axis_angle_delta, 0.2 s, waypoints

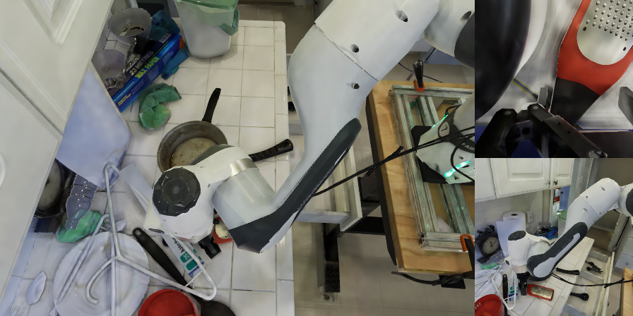R 622 272 17, 0 -5 -100, -66 75 -4, 72. Camera 526 433 755, 3 -46 -89, -100 -7 0

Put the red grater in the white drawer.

position: 1.0 0.1 -0.5; rotation: -0.18 -0.94 0.28 2.1; gripper: 7.2
